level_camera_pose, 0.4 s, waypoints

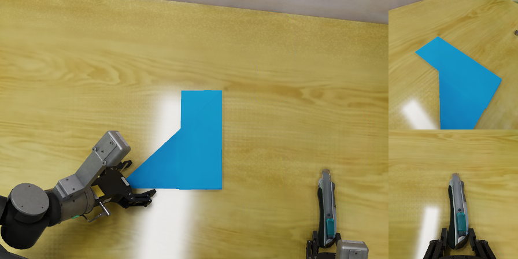R 253 967 31, 8 64 76, 100 -1 -10, 35. L -111 963 147, 57 75 33, 61 -13 -78, 70. Camera 981, 0 97 25, 100 0 0
R563742258508564576600499490035 L472741287557575533561487422070

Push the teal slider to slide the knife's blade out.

R562734268502558581600503495000 L476741282555576535566486426070
